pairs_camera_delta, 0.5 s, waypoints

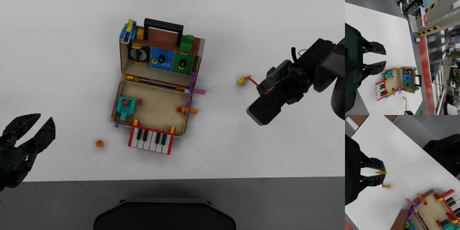R 249 -49 783, -2 16 99, -69 -71 10, 14. L -282 11 648, 19 -55 81, 96 28 -3, 25. Camera 843, 2 -17 -98

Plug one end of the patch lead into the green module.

R: position x=+27 y=+36 z=+36 rotation rx=-0.3 ry=-0.2 rz=-0.9 grip=-14 | L: position x=+0 y=+0 z=+0 rotation rx=+0.0 ry=-0.1 rz=+0.0 grip=+1
